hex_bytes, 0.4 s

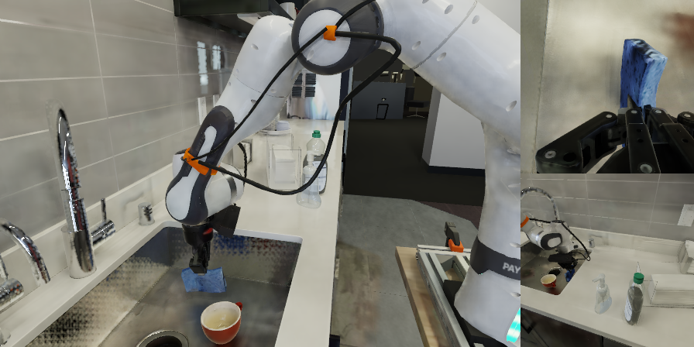R -150 520 734, 4 100 1, -6 1 -100, 4. Camera 427, 0 30 95, 100 0 0

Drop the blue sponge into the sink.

8007FC832818806809FFF
